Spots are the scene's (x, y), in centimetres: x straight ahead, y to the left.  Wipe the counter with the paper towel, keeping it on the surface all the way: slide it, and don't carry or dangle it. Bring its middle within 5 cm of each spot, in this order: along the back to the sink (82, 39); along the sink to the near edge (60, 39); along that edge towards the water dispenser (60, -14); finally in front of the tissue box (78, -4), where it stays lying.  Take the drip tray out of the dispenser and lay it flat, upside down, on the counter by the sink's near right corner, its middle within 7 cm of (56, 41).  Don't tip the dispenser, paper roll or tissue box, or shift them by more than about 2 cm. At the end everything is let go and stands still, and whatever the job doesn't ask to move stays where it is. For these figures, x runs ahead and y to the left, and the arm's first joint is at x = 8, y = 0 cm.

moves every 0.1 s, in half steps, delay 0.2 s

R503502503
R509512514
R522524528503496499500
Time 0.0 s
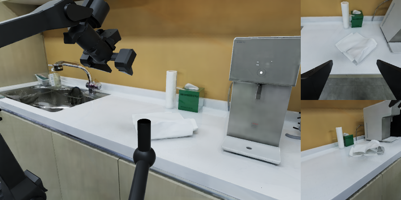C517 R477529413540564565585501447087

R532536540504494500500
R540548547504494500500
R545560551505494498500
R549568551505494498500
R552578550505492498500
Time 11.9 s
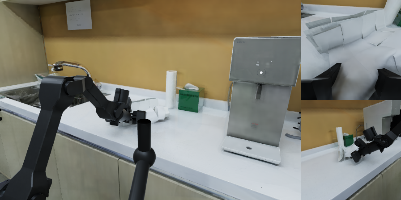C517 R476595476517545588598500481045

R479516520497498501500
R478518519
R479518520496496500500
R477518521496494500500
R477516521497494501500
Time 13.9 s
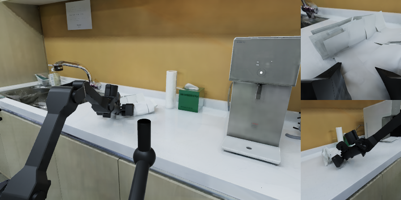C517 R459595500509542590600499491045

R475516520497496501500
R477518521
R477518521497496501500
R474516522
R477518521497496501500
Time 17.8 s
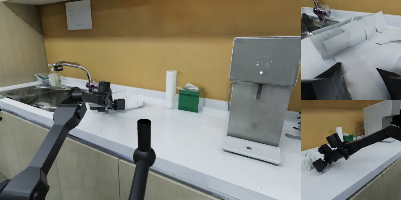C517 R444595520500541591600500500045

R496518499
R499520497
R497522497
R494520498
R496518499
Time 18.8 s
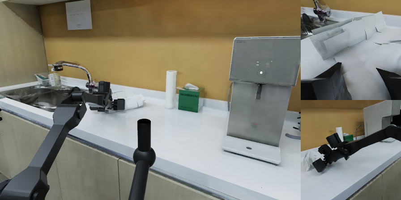C517 R444595520500540591600500500045

R494520498
R494520498
R494522498
R495520496
R495520496
R494522498
R496520499
R496518499
R497520497
R494520498
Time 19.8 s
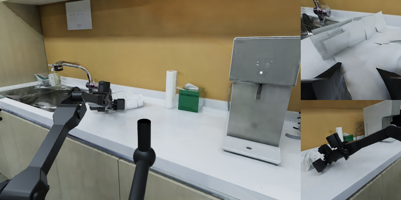C517 R444595520500541591600500500045

R494520498
R499518497
R494522498
R494522498
R494506498
R494496498
R499488497
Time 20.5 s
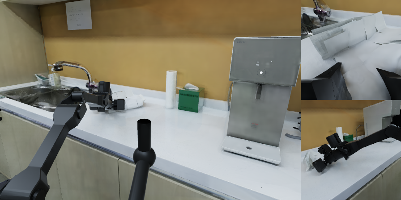C517 R444595520500541591600500500045

R498484499
R499488497500500500500
R499494497
hold
R498504499
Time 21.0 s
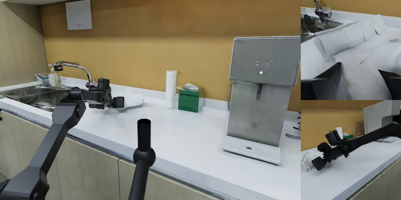C517 R443592519499542591600500501045

R498504499
hold
R498506499
hold
hold
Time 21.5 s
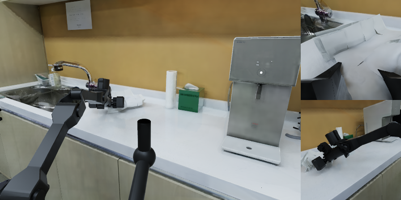C517 R443592519499542591600500501045

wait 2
R498490493
R501480485498500499500
R502476484
R500474483
R500480489
R504478489497502501500
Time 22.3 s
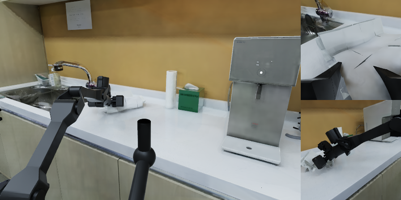C517 R442589516499544590600500501045

R509472488496504500500
R510468485
R512466485498504499500
R509472487
R507480488498504499500
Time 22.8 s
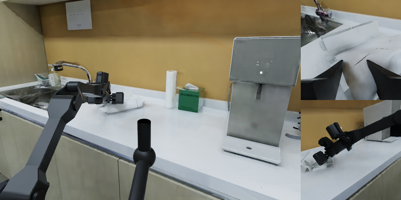C517 R444585513501547589600500499045

R509484488500506500500
R506488490498504499500
R508490490497504501500
R508486490
R505488491500504500500
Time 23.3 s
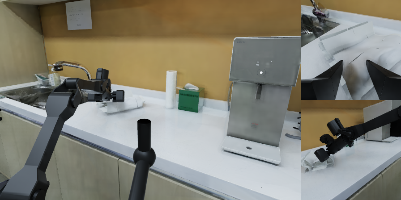C517 R445582510504549587600499496045

R507490492
R505490493
R505490493500502500500
R505490493
R505488493500502500500
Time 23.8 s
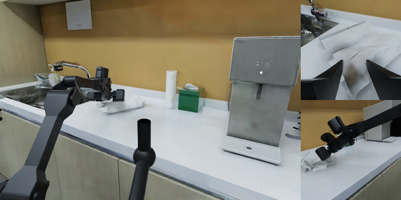C517 R446581508505550586600499494045

R507490492
R507490494500504500500
R507492492
R505488493500502500500
R503490493497502501500
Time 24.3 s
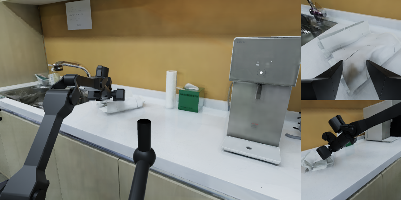C517 R448580506507551586600499492045

R501492496
R501492498
R502492501
R502492501
R502492501
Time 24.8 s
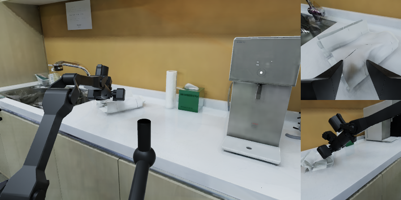C517 R448579505508553585600500491045

R502492501
R500496500
hold
R502496501
R500496500
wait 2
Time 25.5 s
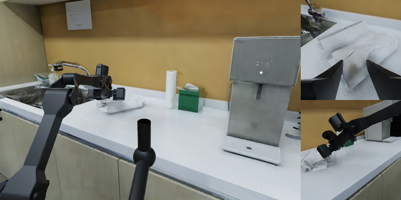C517 R448578505508552585600500491045

hold
hold
R503506508503496499491
R506514517506492500491
R510516523509490499500
R507512516504492500506
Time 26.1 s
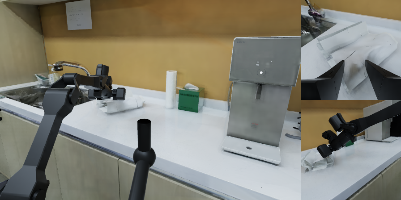C517 R449579506507551586600500492035

R503510514504494500500
R507516516504494500500
R505522519504492500500
R504514512503494499500
R502516505
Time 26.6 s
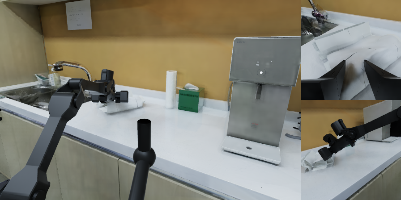C517 R450583511501547588600500498035

R502518505502498501500
R502526505
R501522503
R502520501
R499520502
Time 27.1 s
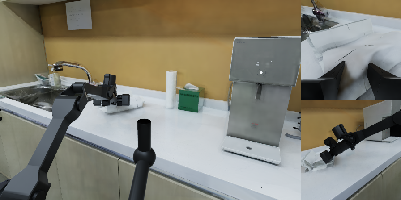C517 R451588512499546589600501501035

R499516502503500499500
R500516500
R500518500
R500514500
R500514500
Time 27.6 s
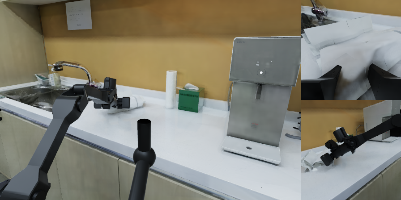C517 R451591512499544590600500501035

R500516500
R500516500
R500518500
R498516499
R496516499
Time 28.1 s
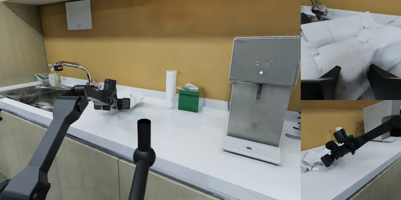C517 R451592513499543590600500501035

R501522498
R501520498
R499520497
R498522499
R500522500
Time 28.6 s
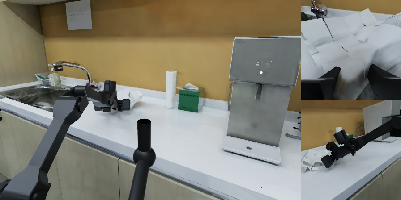C517 R451593513499542591600500501035

R501522498
R499520497
R496516499
R499514497
R499516497
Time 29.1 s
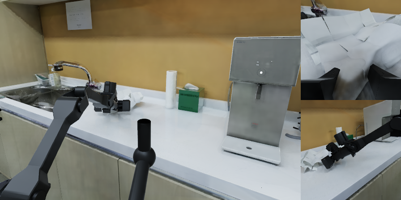C517 R452594513499542591600500501035

R499516497
R501512498
R500508500
R498508499
R501510498
